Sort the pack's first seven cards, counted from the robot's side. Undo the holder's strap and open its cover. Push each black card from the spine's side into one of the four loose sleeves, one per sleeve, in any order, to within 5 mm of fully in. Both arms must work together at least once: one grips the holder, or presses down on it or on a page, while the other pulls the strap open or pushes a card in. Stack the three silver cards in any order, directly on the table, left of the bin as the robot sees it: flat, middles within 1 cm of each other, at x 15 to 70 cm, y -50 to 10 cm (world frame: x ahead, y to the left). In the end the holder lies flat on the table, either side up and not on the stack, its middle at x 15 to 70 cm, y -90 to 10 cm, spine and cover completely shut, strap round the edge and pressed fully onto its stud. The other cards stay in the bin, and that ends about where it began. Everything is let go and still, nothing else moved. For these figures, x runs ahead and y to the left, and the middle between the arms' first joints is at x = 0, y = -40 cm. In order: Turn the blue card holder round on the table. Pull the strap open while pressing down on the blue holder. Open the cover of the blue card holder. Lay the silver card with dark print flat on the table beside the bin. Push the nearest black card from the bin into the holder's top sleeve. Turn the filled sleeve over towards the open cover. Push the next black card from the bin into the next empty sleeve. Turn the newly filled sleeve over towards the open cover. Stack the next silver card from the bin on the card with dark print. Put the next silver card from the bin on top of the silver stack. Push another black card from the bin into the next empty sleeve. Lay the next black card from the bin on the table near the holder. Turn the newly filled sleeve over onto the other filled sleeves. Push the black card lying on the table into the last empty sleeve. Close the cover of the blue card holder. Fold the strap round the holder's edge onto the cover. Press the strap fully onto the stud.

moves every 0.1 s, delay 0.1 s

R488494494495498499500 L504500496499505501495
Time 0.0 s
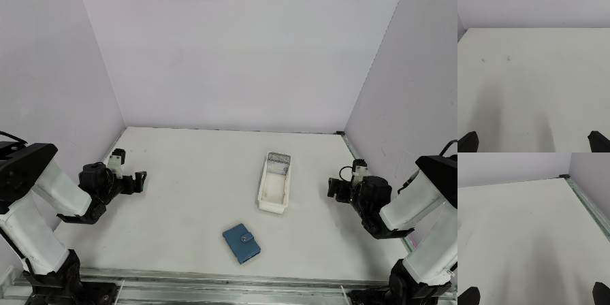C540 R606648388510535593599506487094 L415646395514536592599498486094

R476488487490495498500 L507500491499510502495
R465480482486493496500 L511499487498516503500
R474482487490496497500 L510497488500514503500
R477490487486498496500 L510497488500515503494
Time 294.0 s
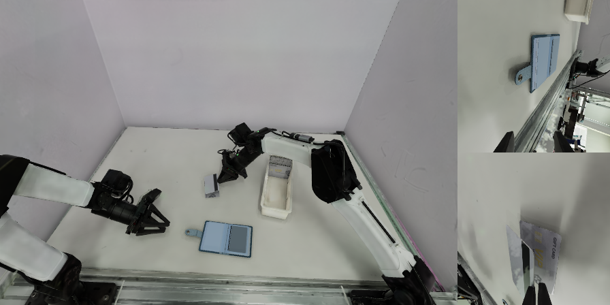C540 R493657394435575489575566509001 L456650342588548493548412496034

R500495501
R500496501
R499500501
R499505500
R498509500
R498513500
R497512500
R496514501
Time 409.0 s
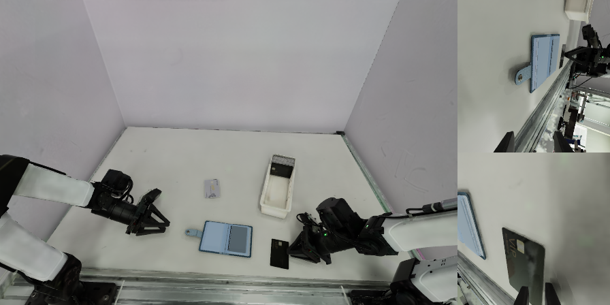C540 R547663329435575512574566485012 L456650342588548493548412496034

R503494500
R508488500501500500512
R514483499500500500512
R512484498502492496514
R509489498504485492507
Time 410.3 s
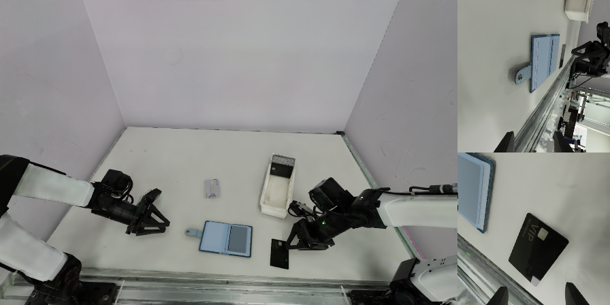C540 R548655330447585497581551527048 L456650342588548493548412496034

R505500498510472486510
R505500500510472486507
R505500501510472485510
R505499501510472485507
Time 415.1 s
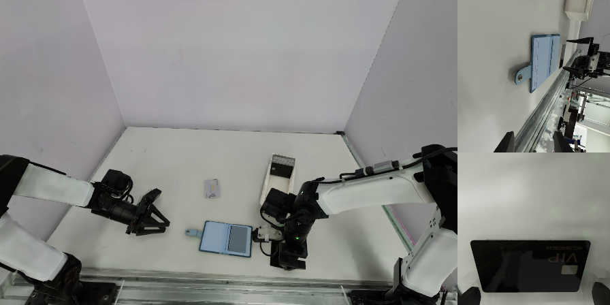C540 R547665329500600500520500598093 L456650342588548493548412496034

R503503498
hold
hold
R501501500500500500493
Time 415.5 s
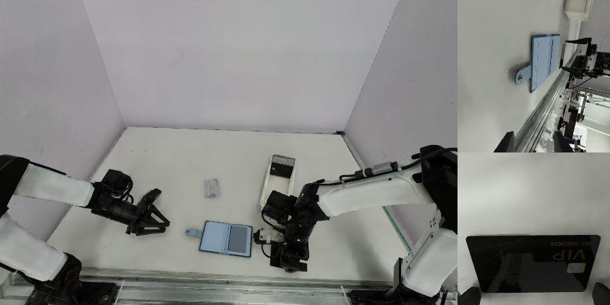C540 R547665329500600500521500598092 L456650342588548493548412496034

R501501500500500500493
R501501499500500500494
hold
hold
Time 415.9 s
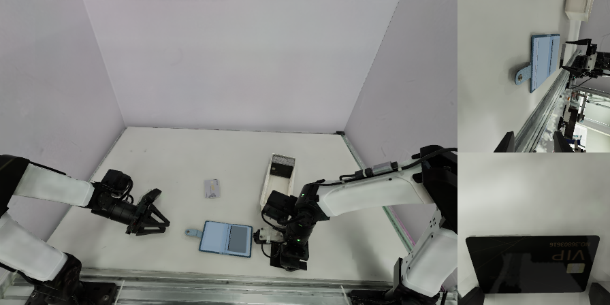C540 R547665329500600500521500598086 L456650342588548493548412496034

hold
R501501499500500499491
R501501499500500499491
R502501499500499499493
R501501499500499499493
R502501499500499499493
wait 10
R501496499
R501491499
R501485499
R500479500
R487473504500499498490
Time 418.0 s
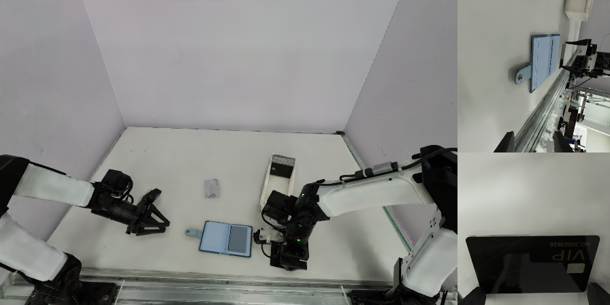C540 R548665328500600500521500598084 L456650342588548493548412496034

R472468509500498497490
R460466515501498498504
R457475515500498496500
R463483513499499492490
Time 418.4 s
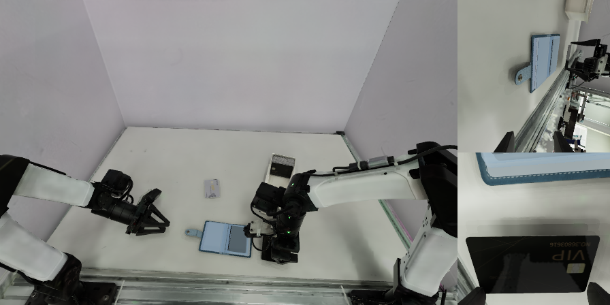C540 R535658332502600499519500598084 L456650342588548493548412496034

R466486511498499491490
R464488512499498491504
R466488512499498492500
R469489512499498492490
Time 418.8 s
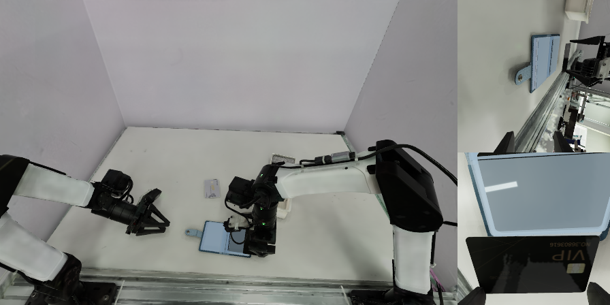C540 R524657336508600498517501598084 L456650342588548493548412496034

R480489508500499494490
R486490506500499494504
R489490504500499494500
R485490505500499495490
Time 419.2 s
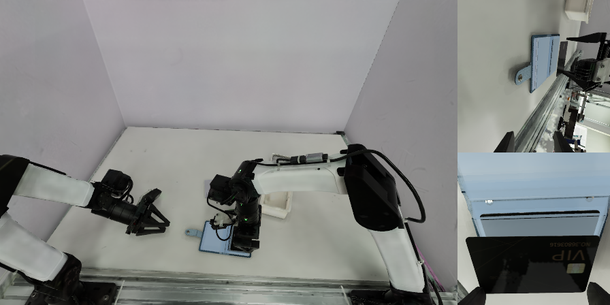C540 R516658339512599497516501599084 L456650342588548493548412496034

R485491506500499496490
R491491504500499496504
R493490503500499496500
R494490503500499497490
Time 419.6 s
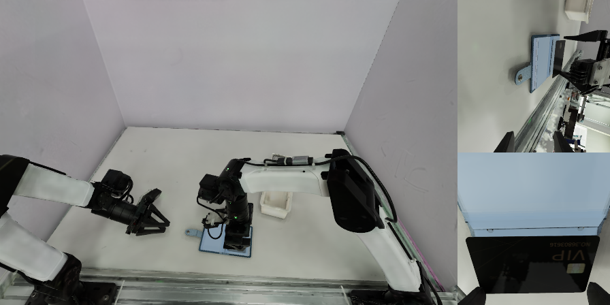C540 R512658340515599497516501599084 L456650342588548493548412496034

R496493502
R499496501501499498504
R501497501
R501496501501500499490
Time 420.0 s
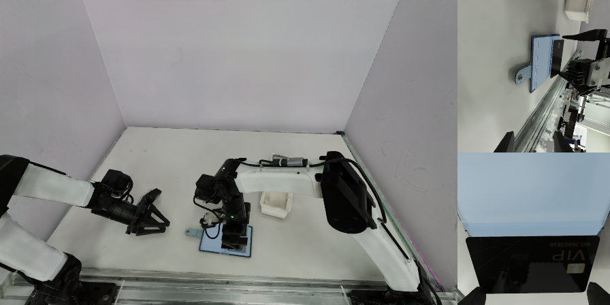C540 R511659340516599496515501599084 L456650342588548493548412496034

R501495501
R501495501501500499504
R501495501
R501496501501499499490
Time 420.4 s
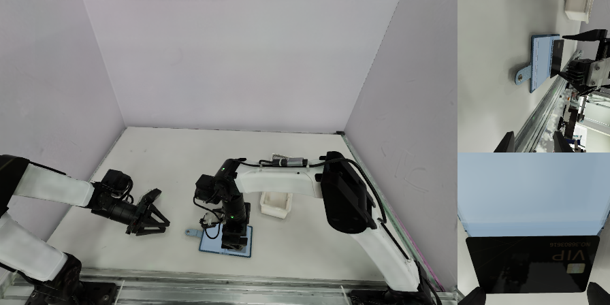C540 R511659340516599496516501599084 L456650342588548493548412496034

R501496501
R500496501501499499504
R500496500
R500496500
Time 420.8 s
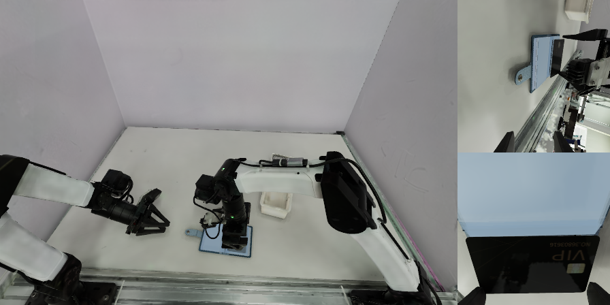C540 R511659340517599497515500599084 L456650342588548493548412496034

R499496500500500500490
R498497501
R498498501500500501504
hold
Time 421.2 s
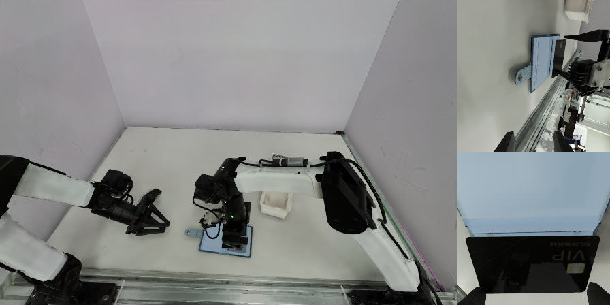C540 R511658340517599498515500599084 L456650342588548493548412496034

R500501500499500500490
hold
R499503501499500500504
R497505501500499500500
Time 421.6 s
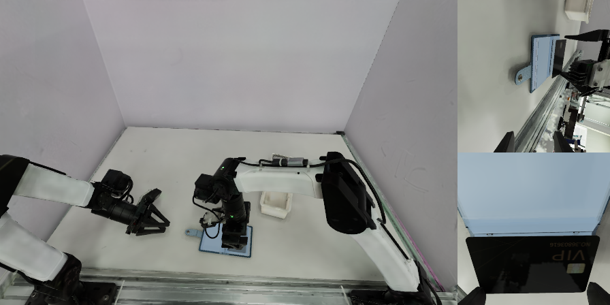C540 R511658340517598497515500599084 L456650342588548493548412496034

R496504502500499500490
R497503501
R497501501500499501504
R499502500
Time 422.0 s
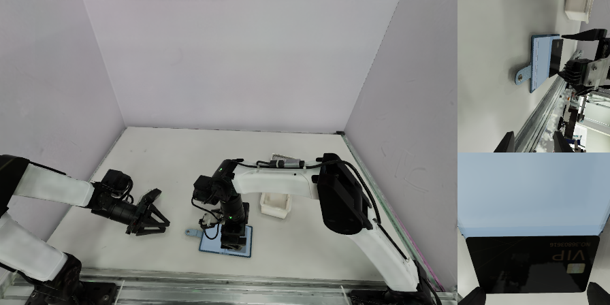C540 R511660340518598497515500599084 L456650342588548493548412496034

R499504500500499501490
R499506500
R499507500500499501504
R499509500
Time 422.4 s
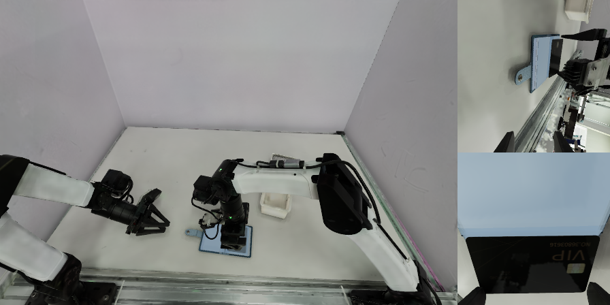C540 R510660341517598497515500599084 L456650342588548493548412496034

R500510500
R501510499500499500490
R502509499
R503508499499499499504
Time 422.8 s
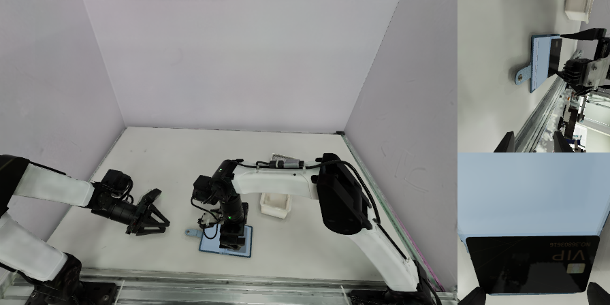C540 R510660341516599498515500599084 L456650342588548493548412496034

R503508499
R503508499499499499490
R503507499
R503505499499500499504
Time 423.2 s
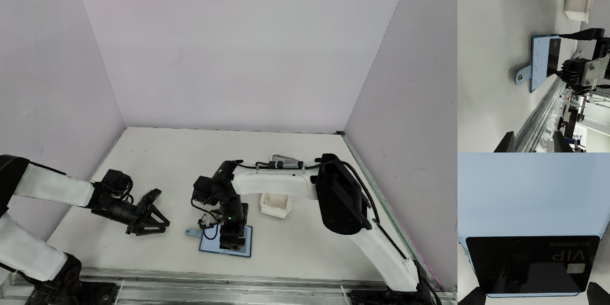C540 R510661341516599498515500599084 L456650342588548493548412496034

R503505499
R503500499499500499490
R503494499
R502494498499499499504
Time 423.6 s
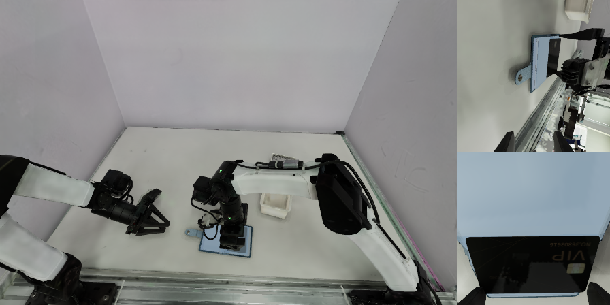C540 R510661341516599498515500599084 L456650342588548493548412496034

R501494498
R501494499
R501494499499498499490
R501495498
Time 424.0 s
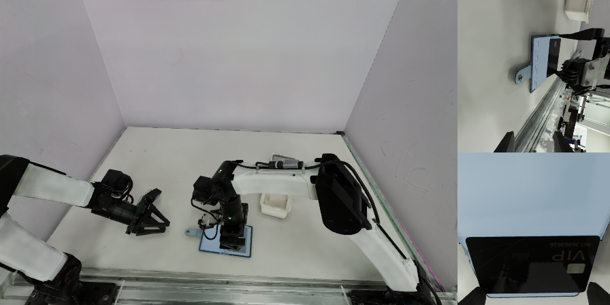C540 R510661341517599498514500599084 L456650342588548493548412496034

R501496499499499499504
R500497499
R499498500500500500490
R498499500
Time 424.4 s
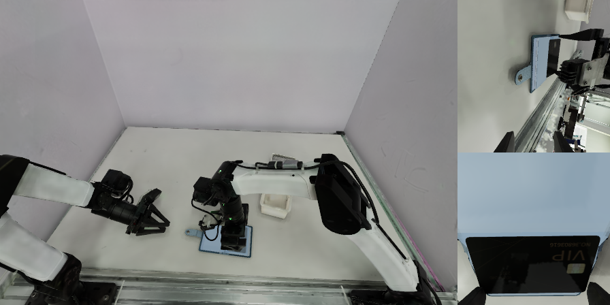C540 R510661340518598497514500599084 L456650342588548493548412496034

R498500500500500500504
hold
R498499500500500500490
hold
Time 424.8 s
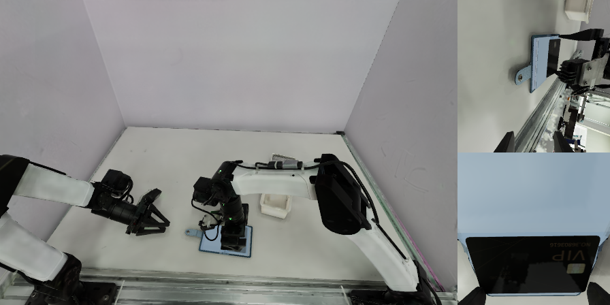C540 R510661340518598497514500599084 L456650342588548493548412496034

R498499500500500500504
hold
R498500500500500501490
hold
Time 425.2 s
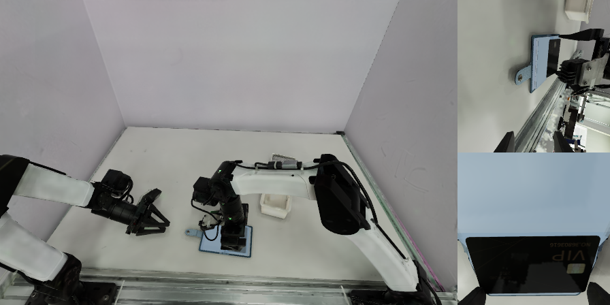C540 R510661340518598497514501599084 L456650342588548493548412496034

R499500500501500501504
R497500500
R496500501501500501490
R494500501
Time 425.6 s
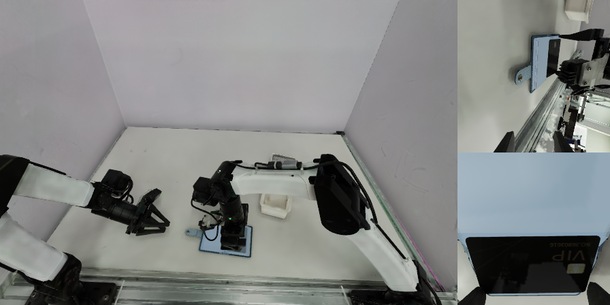C540 R510661340519598497513500599084 L456650342588548493548412496034

R493500501500500501504
R491500501
R492500501500500500490
R494500501
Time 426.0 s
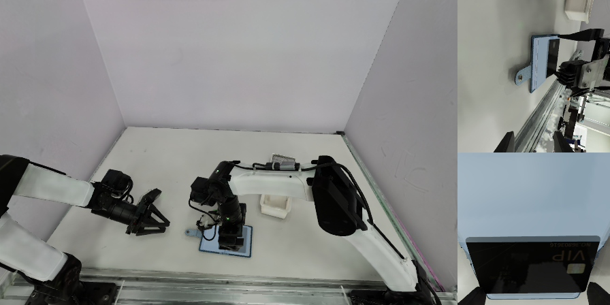C540 R508661341518598498513500599084 L456650342588548493548412496034

R497500500500500500504
hold
R499500499500501500490
hold
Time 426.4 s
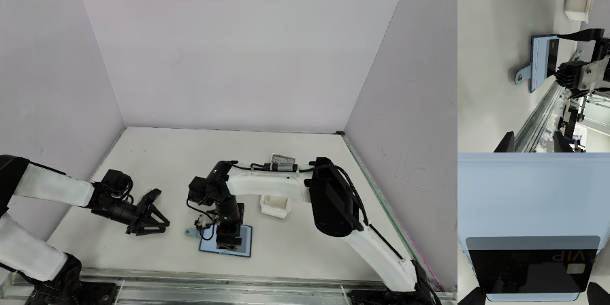C540 R507661341518598498513500599084 L456650342588548493548412496034

R496501500500501503504
R492503501500501505500
R487504502501501507490
R484505502501500508490
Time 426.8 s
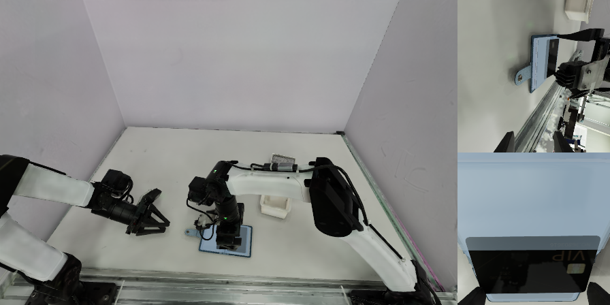C540 R507661341517598498513500599084 L456650342588548493548412496034

R481505502501500508504
R481505502501500507500
R483505502500501506490
R482505502500501506490
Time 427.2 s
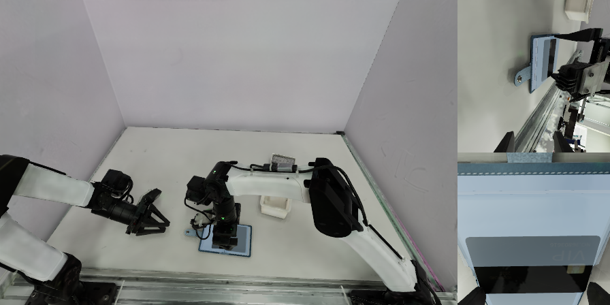C540 R503662342512599499512500599084 L456650342588548493548412496034

R486505502501501513504
R489504501502501519500
R493504501503501525490 L511500507500502500500
R491501502503501529490 L522501514500504500500
